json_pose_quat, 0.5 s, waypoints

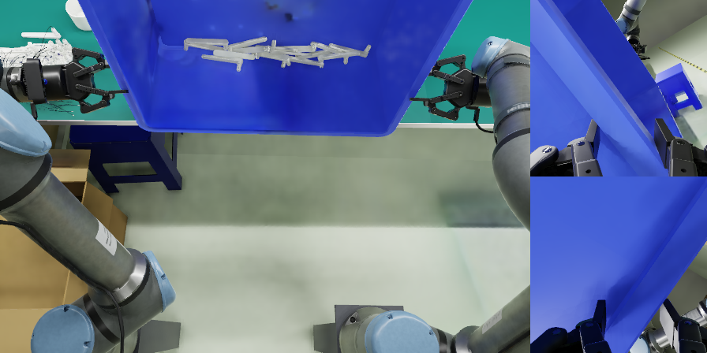R 528 -381 936, 11 98 -14, -85 2 -52, 49. L 530 265 938, 11 -99 -2, -85 -8 -52, 49. Camera 20 -44 1694, 36 -1 -93, 1 -100 2
{"right": {"position": [0.528, -0.381, 0.936], "rotation": [0.590, -0.639, 0.401, 0.287], "gripper": 0.049}, "left": {"position": [0.530, 0.265, 0.938], "rotation": [0.310, 0.382, -0.602, 0.629], "gripper": 0.049}}

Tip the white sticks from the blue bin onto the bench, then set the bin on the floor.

{"right": {"position": [0.687, -0.396, 0.936], "rotation": [0.596, -0.643, 0.392, 0.278], "gripper": 0.024}, "left": {"position": [0.687, 0.250, 0.939], "rotation": [0.304, 0.375, -0.605, 0.634], "gripper": 0.024}}
